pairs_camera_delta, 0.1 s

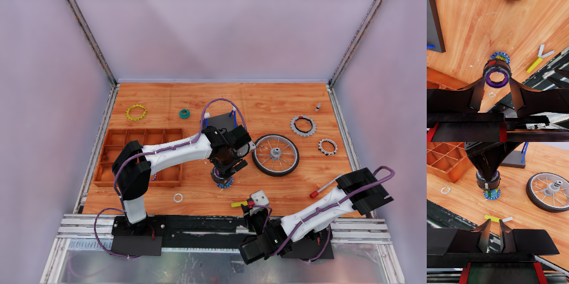R 117 225 859, -38 -57 73, 91 -38 17, 22. L 37 105 910, 24 33 91, 54 73 -41, 62. Camera 936, -2 -51 -86

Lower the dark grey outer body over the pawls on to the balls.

R: position x=-8 y=-6 z=-10 rotation rx=+2.9 ry=-1.9 rz=+1.0 grip=-1 | L: position x=+10 y=-2 z=-7 rotation rx=+0.0 ry=+3.2 rz=+0.5 grip=-41
